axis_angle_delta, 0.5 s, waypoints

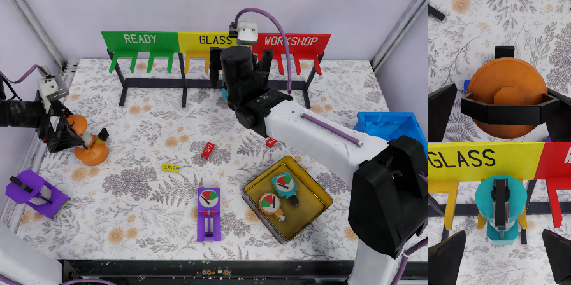R 523 -50 212, 96 -1 -27, -1 -100 -1, 89. L 389 371 137, 41 -65 -64, -85 -53 0, 98. Camera 14 7 708, 50 0 -87, 1 -100 1

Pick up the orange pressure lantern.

right gripper: 9.0
left position: -0.8 -0.2 0.0; rotation: 0.70 0.31 0.64 0.6; gripper: 9.9
